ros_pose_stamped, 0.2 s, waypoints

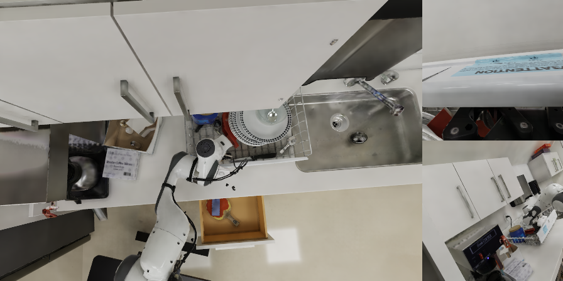R 780 -208 34, 2 -18 -98, -12 98 -18, 60. Camera 670 -182 1167, 16 3 -99, 19 -98 1
pose: {position: {x: 0.7797, y: -0.2078, z: 0.0342}, orientation: {x: -0.060, y: 0.994, z: -0.092, w: 0.005}}
gripper: {position: 0.0597}

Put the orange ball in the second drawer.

pose: {position: {x: 0.7841, y: -0.2082, z: 0.0225}, orientation: {x: -0.050, y: 0.994, z: -0.090, w: 0.018}}
gripper: {position: 0.0596}
